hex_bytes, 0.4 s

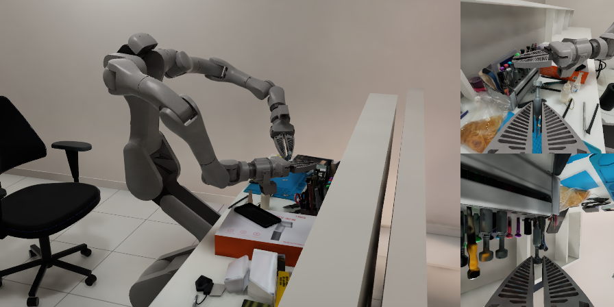R 304 675 1723, 93 5 36, -36 4 93, 16. L 230 693 1870, 8 53 -85, -100 0 -9, 13. Camera 852, 0 34 94, 100 0 0

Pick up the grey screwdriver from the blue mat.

87B7F180380880B7FEFFF800800800800800800FFF
